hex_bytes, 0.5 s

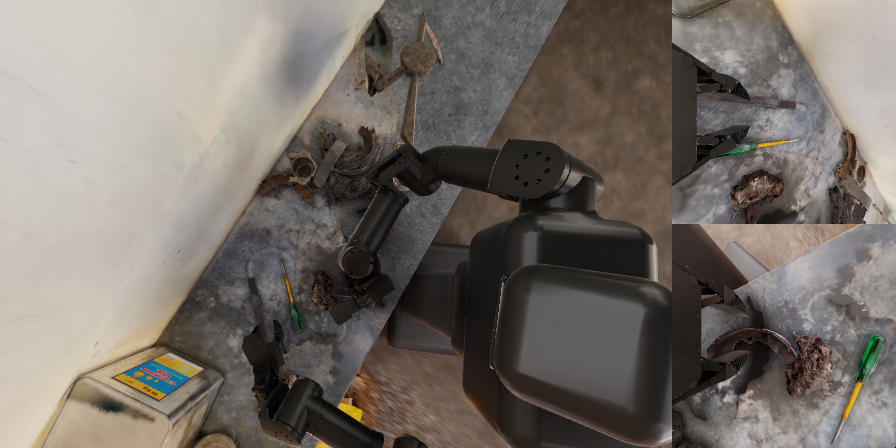R 90 1031 -41, 1 100 -1, -58 1 82, 62. L -215 1010 -159, -20 82 54, 95 4 30, 44. Camera 1087, 0 99 16, 100 0 0

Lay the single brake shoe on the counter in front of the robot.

80981E94A7F88067FB5A785BA20621738A795B3776
